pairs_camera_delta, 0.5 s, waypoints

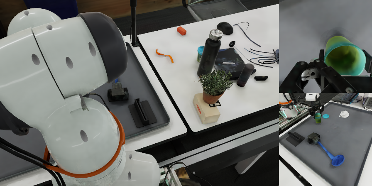R -245 103 948, 0 65 76, -100 -1 1, 65. Camera 869, 0 -64 -77

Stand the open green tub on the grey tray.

position x=+6 y=+5 z=+4 rotation rx=+0.7 ry=+0.6 rz=+0.4 grip=-40
